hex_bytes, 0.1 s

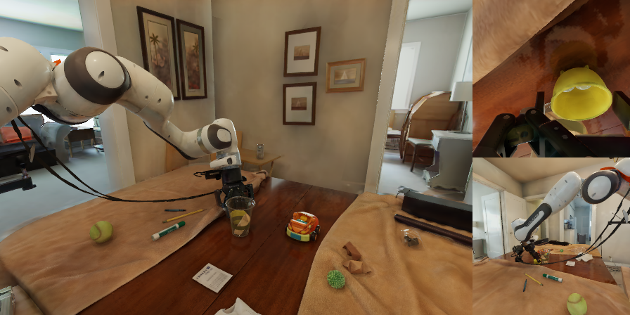R 3 414 734, 16 90 -40, 93 -1 37, 72. Camera 445, 0 27 96, 100 1 0

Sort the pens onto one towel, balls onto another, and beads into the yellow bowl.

800800800800800800A36
